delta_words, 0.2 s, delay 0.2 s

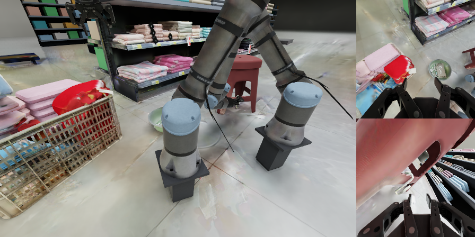R 464 494 988, 87 19 46, 42 -78 -47, 47. L -316 37 674, -13 88 46, 95 -2 31, 80. Camera 632, 0 54 84, 100 0 0

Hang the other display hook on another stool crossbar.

R left 11 up 148 near 3 tipnear 8 ccw 7 tipleft 12 close 1 L right 60 down 127 away 60 tipnear 12 cw 6 tipright 4 close 23
